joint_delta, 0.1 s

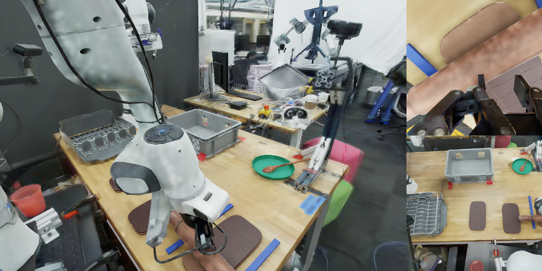R joints -41 29 14 -146 19 189 -21, 421 -237 70, 23 -6 -97, 48 87 6, 41. Camera 219 -526 546, 51 75 -43, 81 -58 -5

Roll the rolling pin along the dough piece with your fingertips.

R535529475542507468512501
